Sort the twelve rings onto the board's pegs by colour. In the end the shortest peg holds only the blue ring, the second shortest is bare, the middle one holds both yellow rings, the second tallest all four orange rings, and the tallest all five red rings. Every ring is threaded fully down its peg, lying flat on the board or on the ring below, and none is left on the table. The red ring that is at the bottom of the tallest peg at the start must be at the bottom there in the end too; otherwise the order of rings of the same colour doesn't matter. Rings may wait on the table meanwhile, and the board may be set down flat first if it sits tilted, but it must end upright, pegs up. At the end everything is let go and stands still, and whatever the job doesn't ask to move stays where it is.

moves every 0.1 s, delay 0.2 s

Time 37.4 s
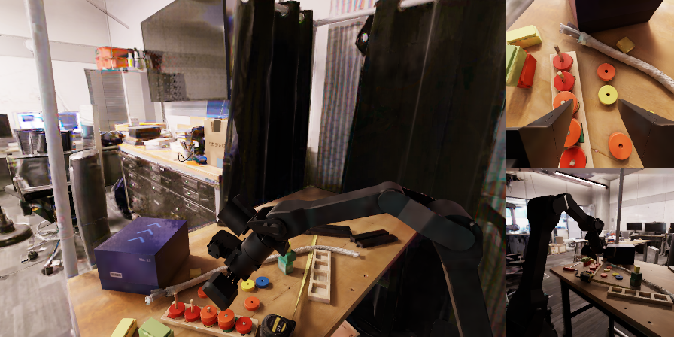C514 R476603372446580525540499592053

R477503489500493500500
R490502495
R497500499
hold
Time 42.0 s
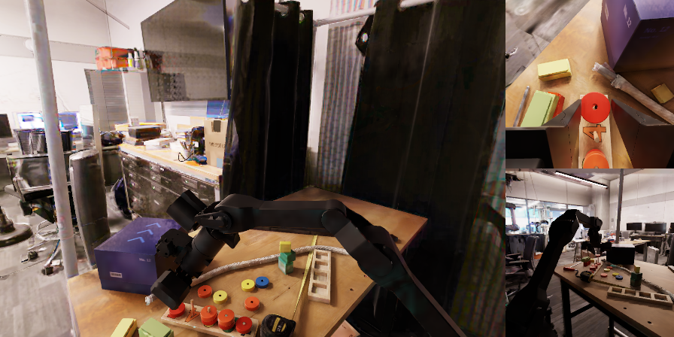C514 R453599369443581516527500596034

hold
R500501500
hold
R501502500
R501501501
R501502501
hold
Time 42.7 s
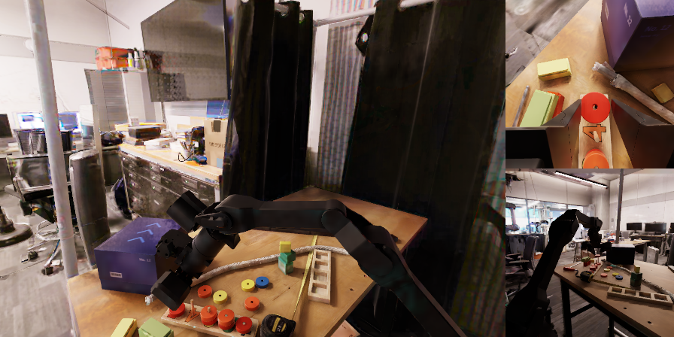C514 R453600369443581516527500596034

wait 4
R500500500
R500501501
R499501500
R500504500
R500505499
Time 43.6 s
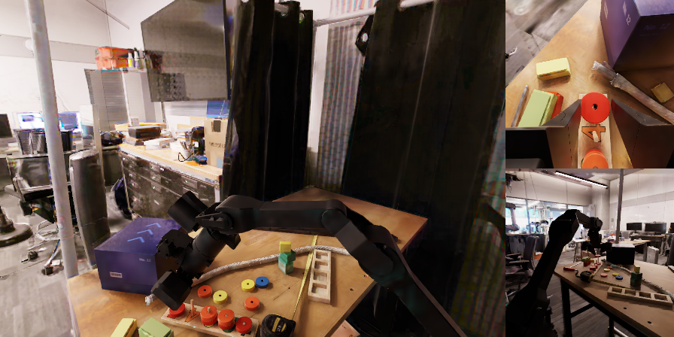C514 R453600369443581516527500596034

R500505500
R500502500
hold
hold
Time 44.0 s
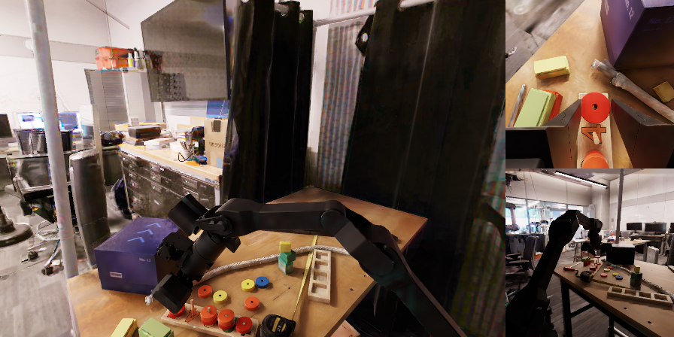C514 R453602369443581516527500596034

hold
R499505500
R499510500
R500512500
R500509500
R500507500
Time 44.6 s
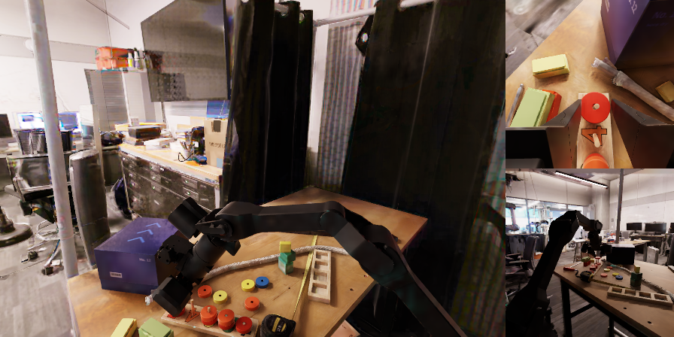C514 R453604369443581516527500596034

R500508500
R500509500
R500507500
R500507500
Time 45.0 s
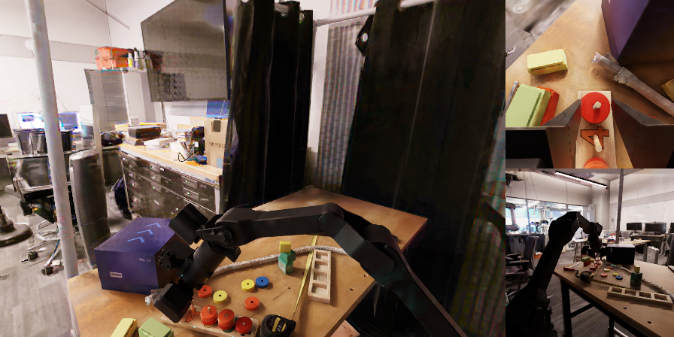C514 R453607369443581516527500596034

R500506500
R500504501
R500503500
R500502500501500500519
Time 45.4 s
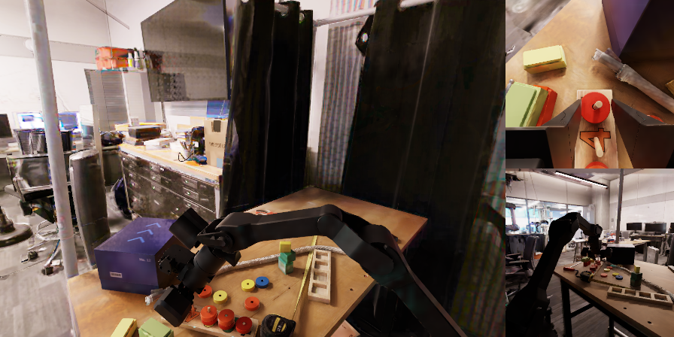C514 R453609369443581516527500596034

R500502500501500500519
R500495500500500500510
R501488501
R501485500
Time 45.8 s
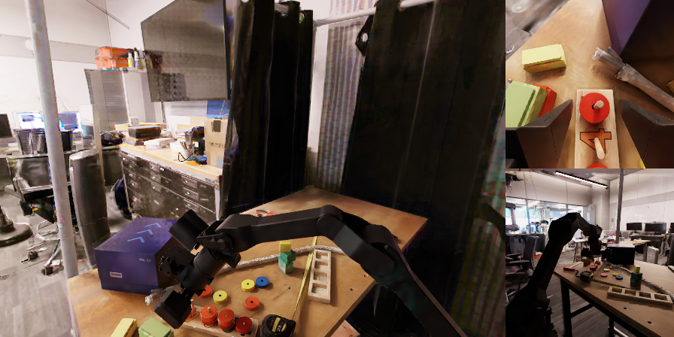C514 R453610369443580517527500596054

R501491500
R500497500
hold
hold
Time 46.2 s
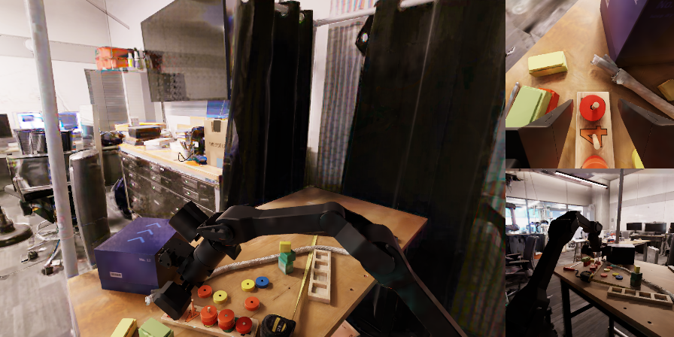C514 R453605369443580517528500596053

hold
R502501499
R509500498
R517500496
R524500493
R529502492
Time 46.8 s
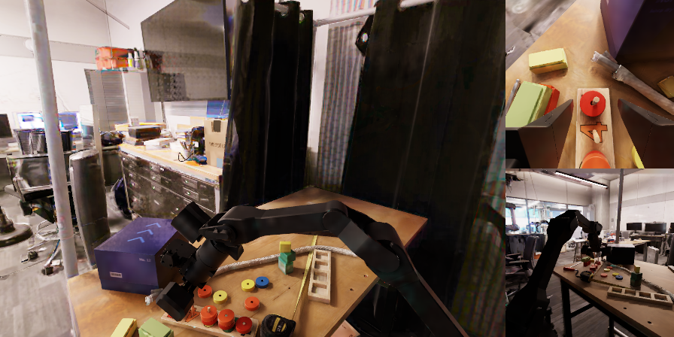C514 R456605368443581517528500596053

R532504491
R531505491
R526505492
R517504495
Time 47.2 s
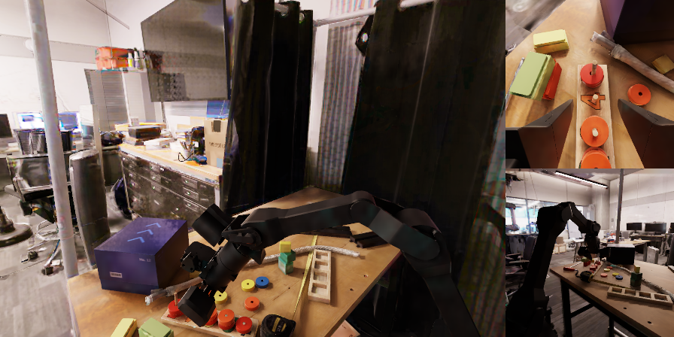C514 R467606365443580517528500596053

R507502498
hold
hold
hold
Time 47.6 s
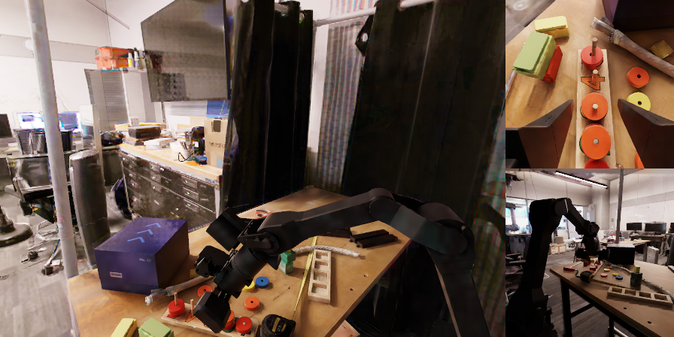C514 R473607363443580517528500596053

hold
R499503499
R498506499
R499508500
R499509501
R501507501
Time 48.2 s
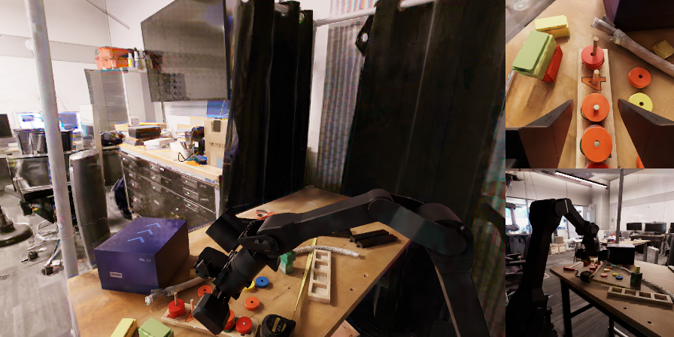C514 R473608363443580517527500596053

R500504500
R500502500500501500477
R500500500500501500477
R500501500500500500491
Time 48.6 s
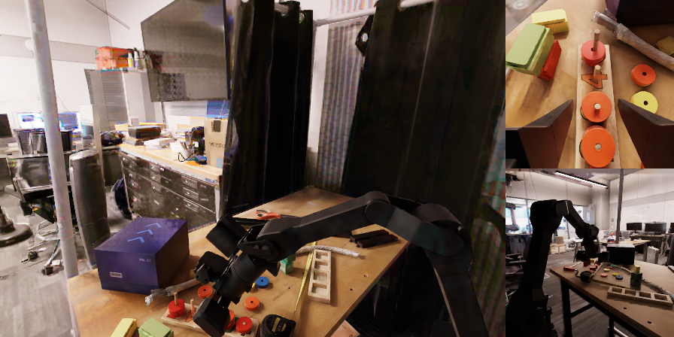C514 R473610363443580517527500596046

hold
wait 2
R501494500
R501488500
R500484501
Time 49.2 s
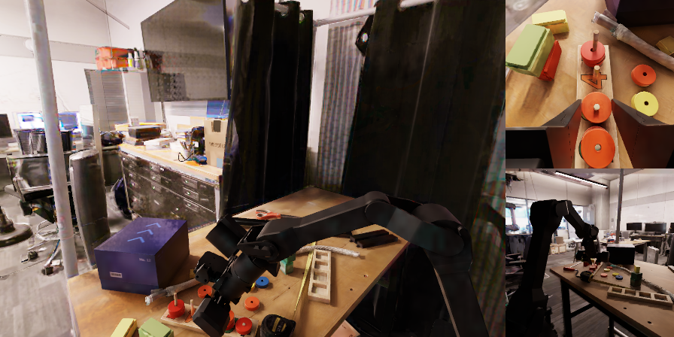C514 R473610363443580517528500596034

R500488501
R500488500
R501487500
R500483500
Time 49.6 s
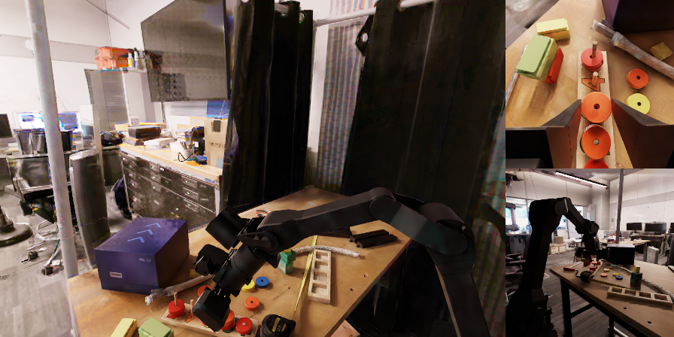C514 R473605363443580517528500596034

R500488500
R500494500
hold
hold
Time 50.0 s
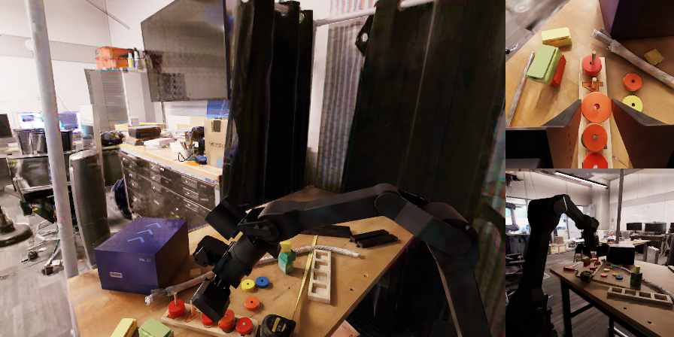C514 R473601363443580517528500596034

hold
R493499502
R479500506
R470502509
R474503508
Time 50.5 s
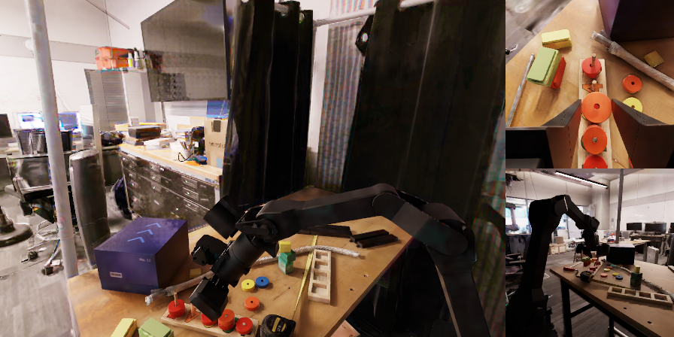C514 R471600364443580517528500596034

R487501503
R497501501
hold
hold
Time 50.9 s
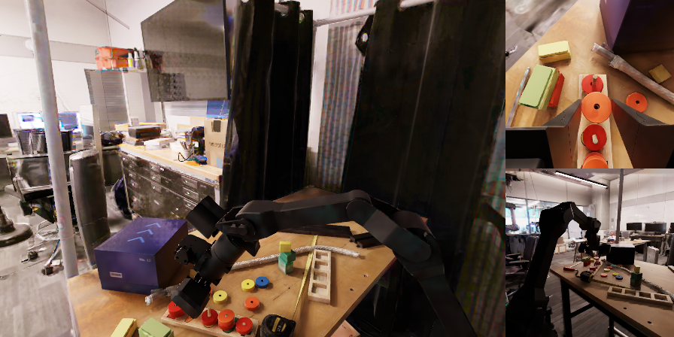C514 R463601366443580516527500596034

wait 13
R500500500500501499507
hold
R501501500
R500502499
R500502499
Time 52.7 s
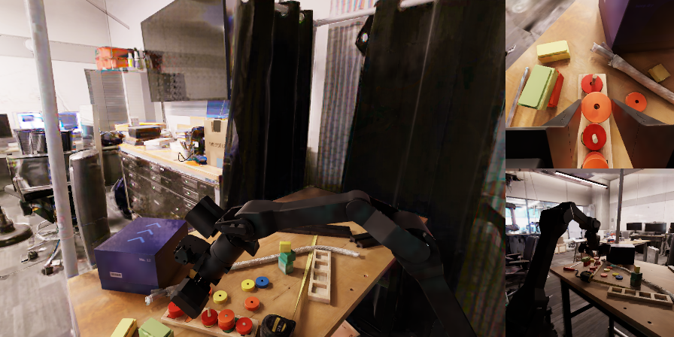C514 R463602366443581517528499596034

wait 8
R499501500
R500503500
R500504500
R500505501
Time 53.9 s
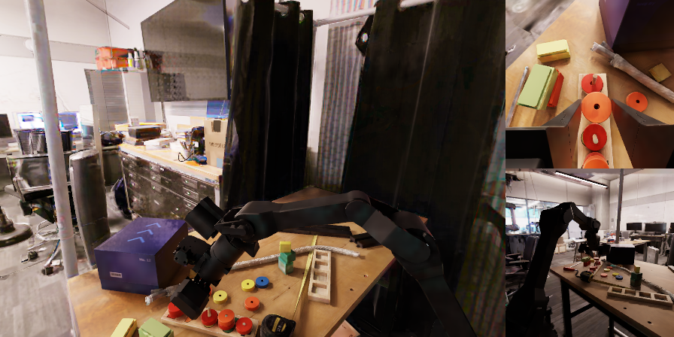C514 R463602366443581517528499596034

R500505500
R500504500
R500503500
hold
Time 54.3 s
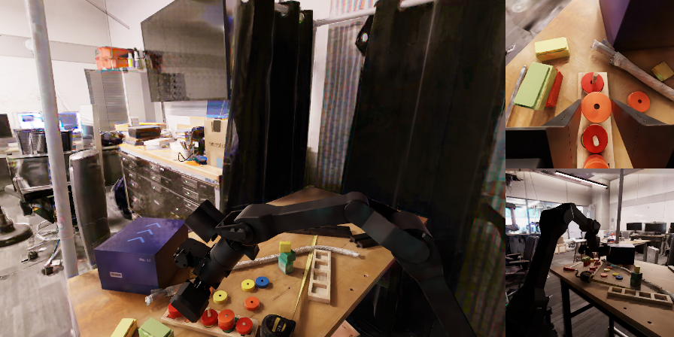C514 R463604366443581517528499596034

hold
hold
R500506500
R500510500
R500511500
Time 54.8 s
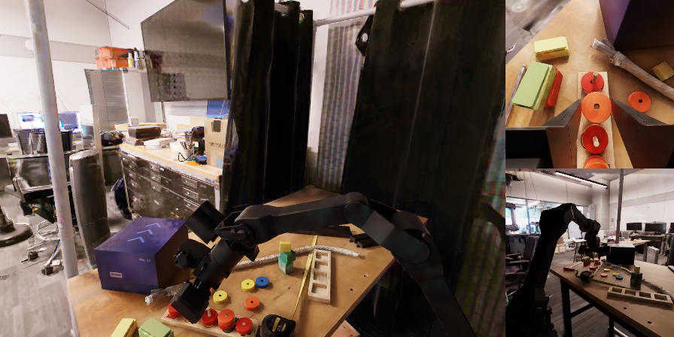C514 R463604366443581517528499596034

R500509500
R500508500
R500508500
R500509500
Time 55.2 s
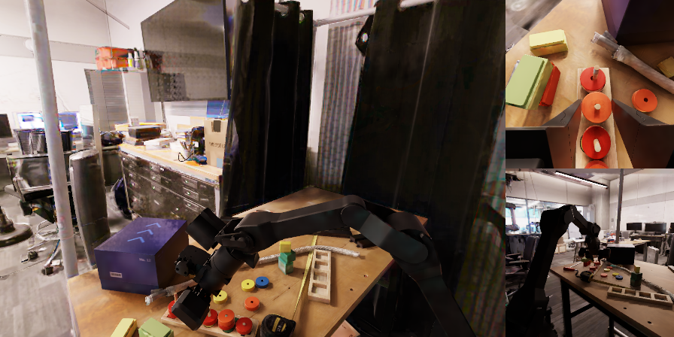C514 R463608366444581517528499596034

R500507500
R500506500
R500505500
R500504500
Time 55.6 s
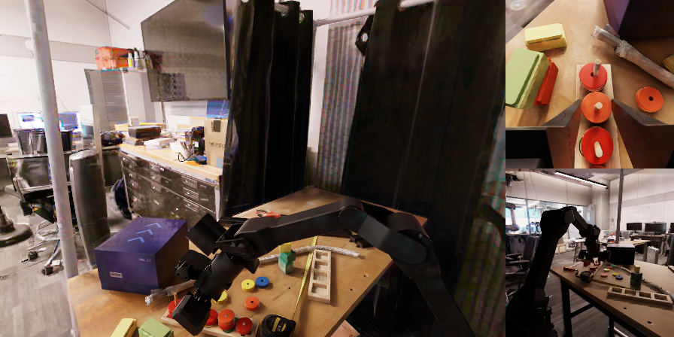C514 R463611366444581517528499596034

R500502500
R500501500500500500519
R500501500500500500519
R500495500500500500510
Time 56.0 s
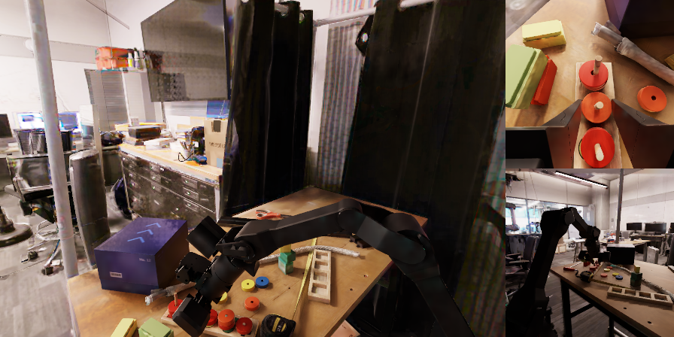C514 R463612366443581517528499596038

R500488500
R500484500
R501491500
R501497500
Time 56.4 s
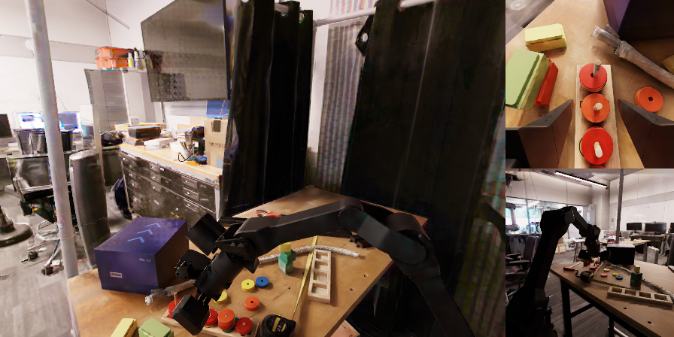C514 R463610366444581517528499596053

hold
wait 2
R505500499
R519502495
R531504491
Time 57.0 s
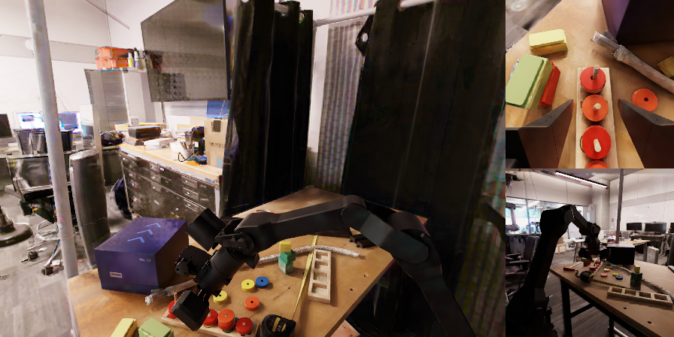C514 R463608366443581517528499596053

R528505491
R514503496
R503500499
hold
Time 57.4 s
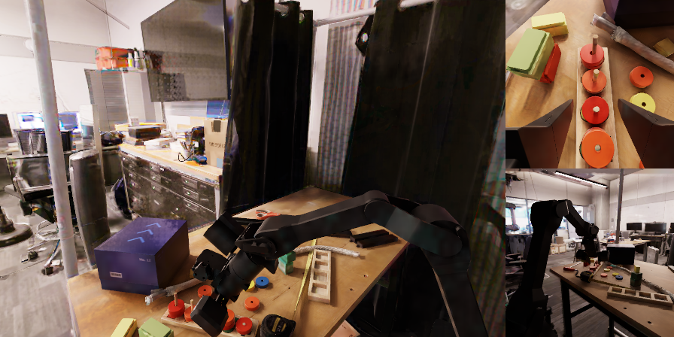C514 R472609363443581517529500596053

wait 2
R500503500
R501507500
R501510500
R500510500
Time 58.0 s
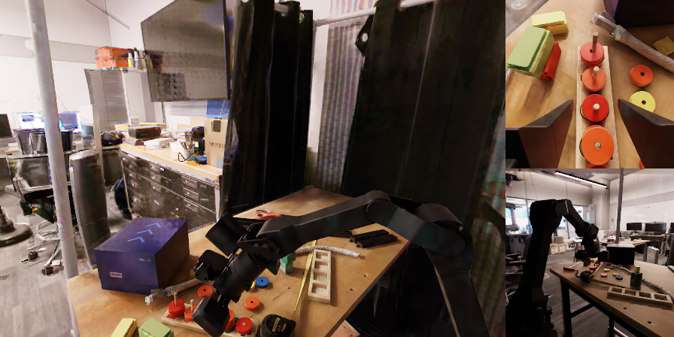C514 R473610363443580517528499596053

R500507500
R500505500
R500502500500500500477
R500501499500500500477
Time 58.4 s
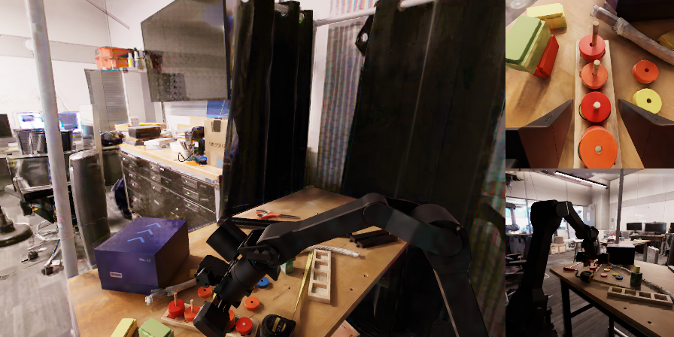C514 R473612363443580517529499596053

R500501500500500500491
hold
hold
hold
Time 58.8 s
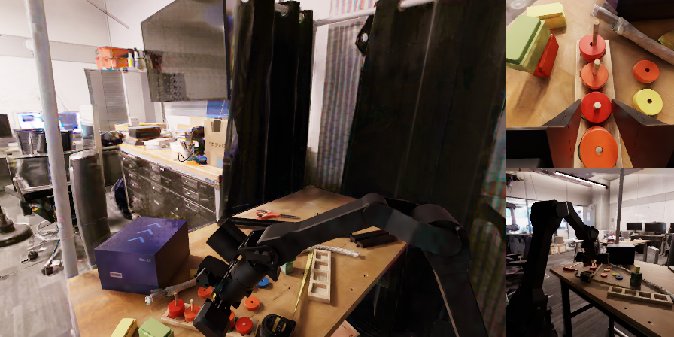C514 R473613363443580517528499596034

R501495499500500500507
R501489499
R500484500
R500488501
R500488500
R500486500
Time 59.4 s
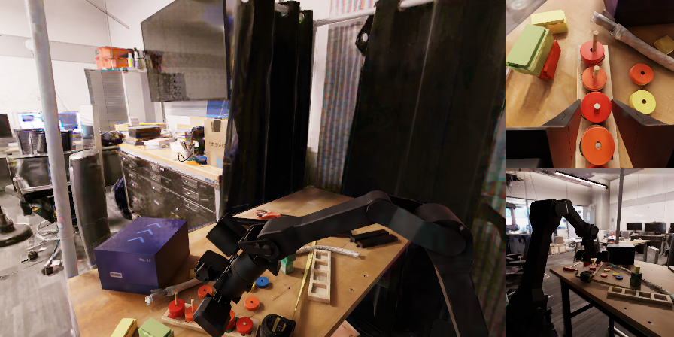C514 R473609363443580517528500596034

R500483500
R500488500
R501489500
R500487500
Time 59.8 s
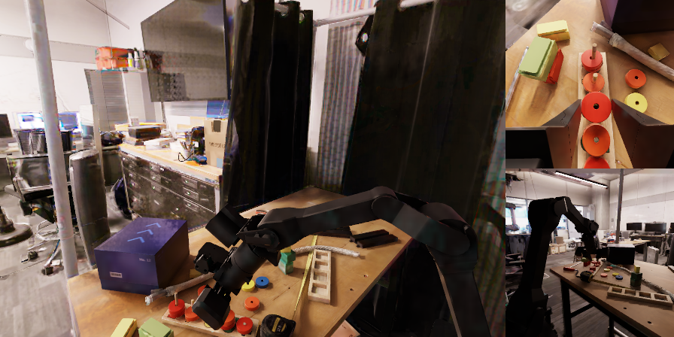C514 R473604363443580517528500596034

R500483499
R500488499
R500494500
hold
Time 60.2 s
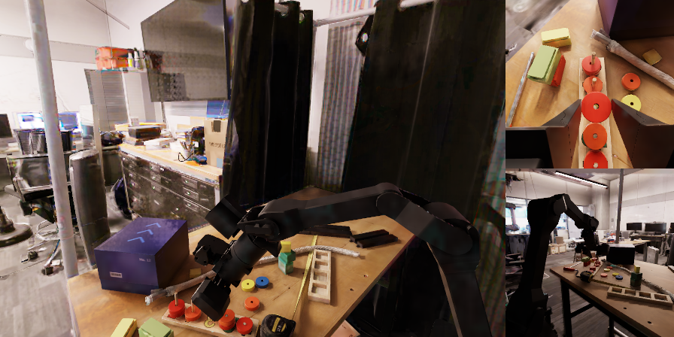C514 R473599363443580517529499596034

hold
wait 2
R497499501
R489498504
R478497506
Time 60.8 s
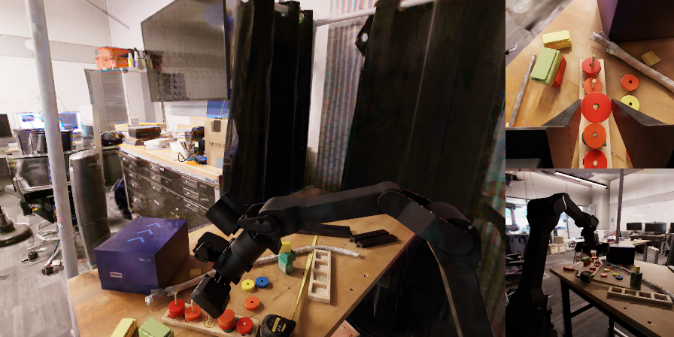C514 R473598363443580517529499596034

R471496508
R468498509
R468500509
R472502507
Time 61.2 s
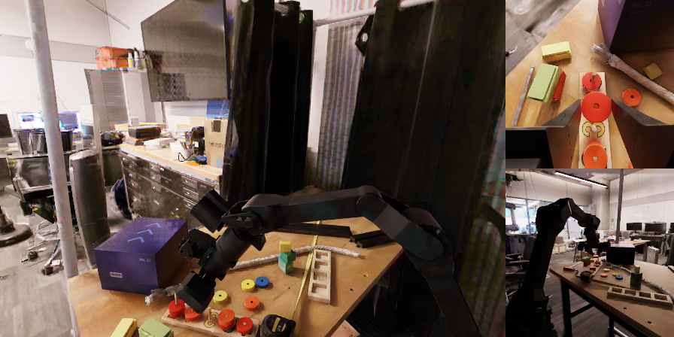C514 R464598366443580517528499596034

R479503505
R487503503
R494501502
hold
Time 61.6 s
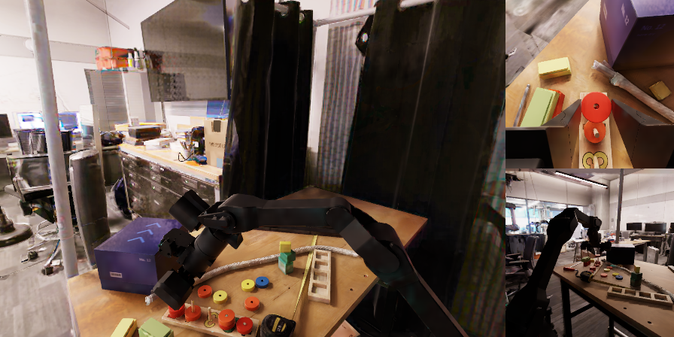C514 R454599368443580517528500596034

hold
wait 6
R501500500
R501501501
R501502501
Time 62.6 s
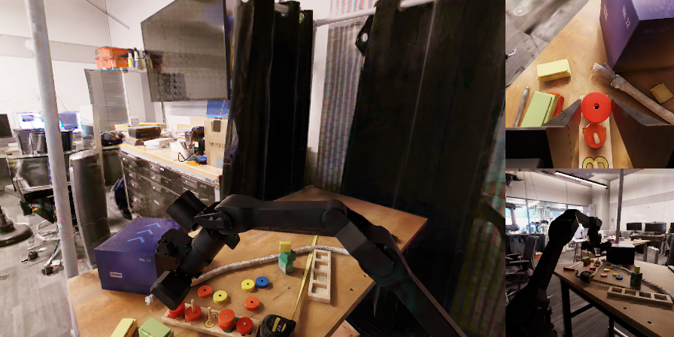C514 R453599369443580517528500596034

R501502501
hold
hold
hold
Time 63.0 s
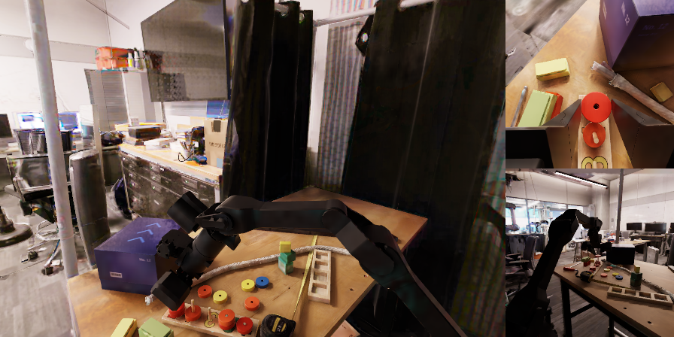C514 R453600369443581517528500596034

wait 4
R499500499
R499501499
R499502500
R500504501
R500504500
R500505500
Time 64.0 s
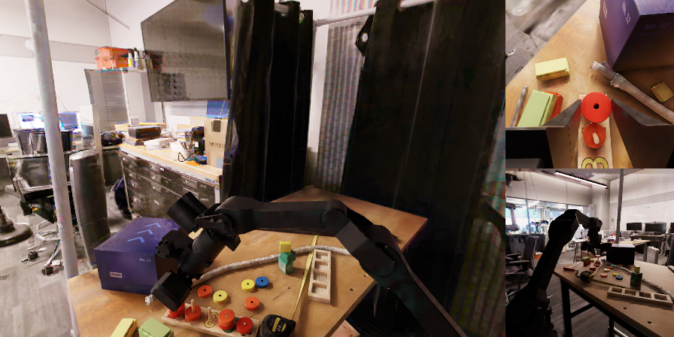C514 R453600369443580517528500596034

R499503499
hold
hold
hold
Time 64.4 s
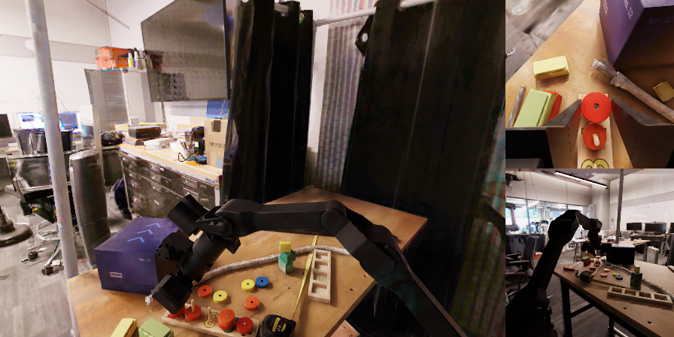C514 R453602369443581517528500596034

hold
R500504501
R500508501
R500509500
R500508499
R500508499
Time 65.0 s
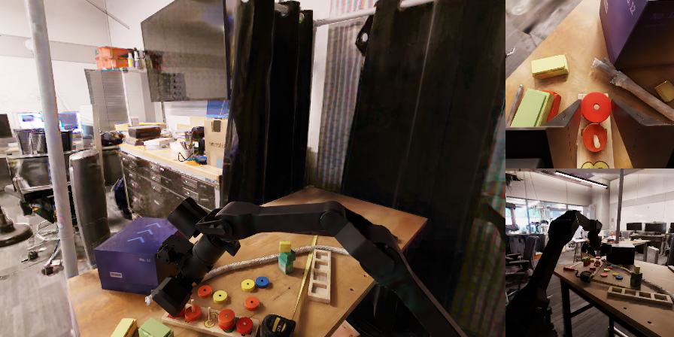C514 R453604369443580517528500596034

R500507500
R500506500
R500505500
R500503500
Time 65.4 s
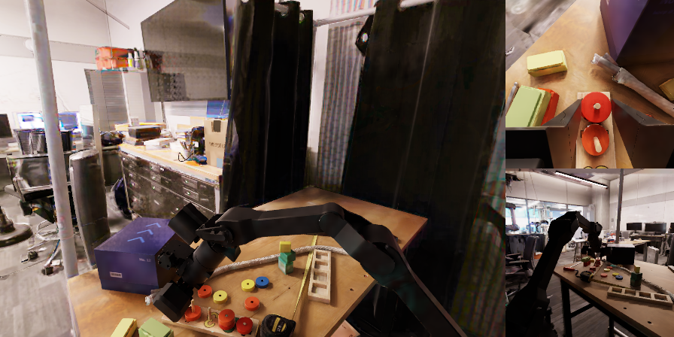C514 R453607369443580517528500596034

R500501500500499500519
R500500500500499500519
R500494500500500500510
R500488499
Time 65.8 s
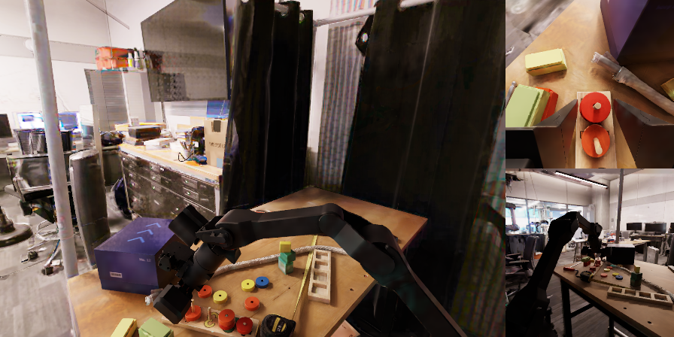C514 R453607369443580517528499596049

R500485500
R500490499
R500497500
hold
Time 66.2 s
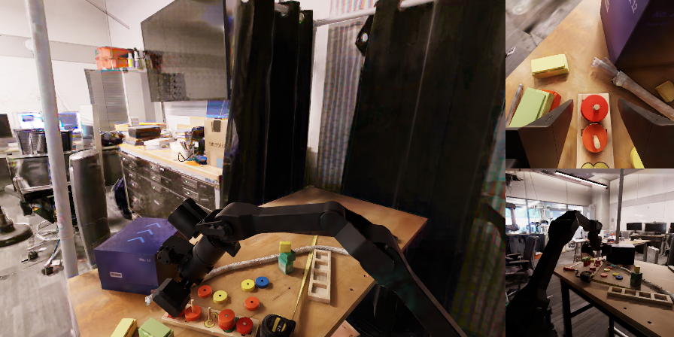C514 R453603369443580517528499596053

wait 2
R502500500
R507500499
R515500497
R522501495
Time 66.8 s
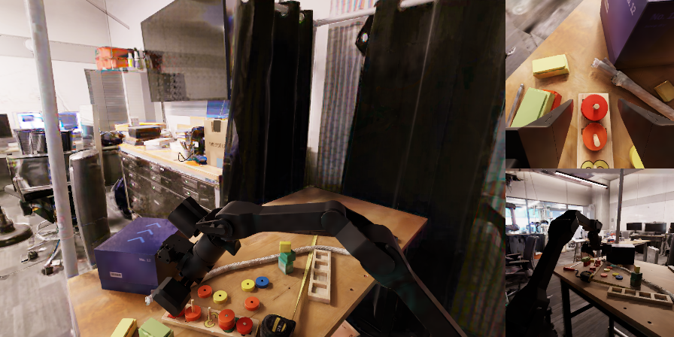C514 R454603369443581517528500596053

R528501493
R533504491
R536505490
R537507489
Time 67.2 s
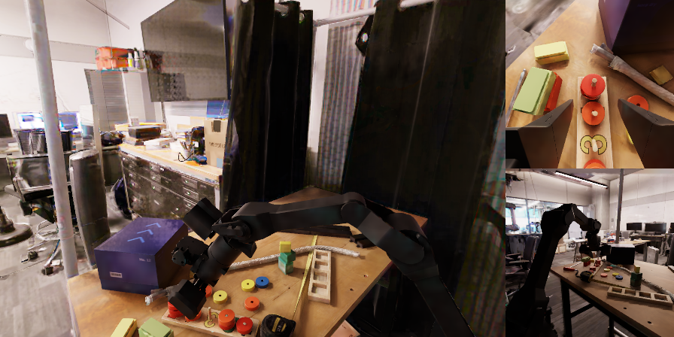C514 R463603366443580517528499596053

R536508489
R533509490
R526508492
R516506495
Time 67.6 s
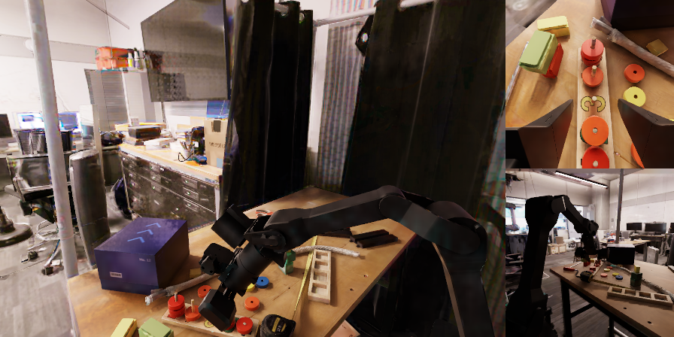C514 R477605362443580517528499596053

R506503498
hold
hold
hold
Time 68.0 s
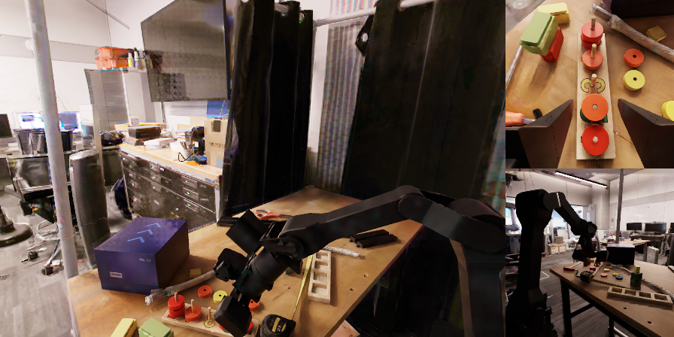C514 R483607361443580517528499596053

hold
R500502499
R499505499
R500509500
R500510500
R501508500
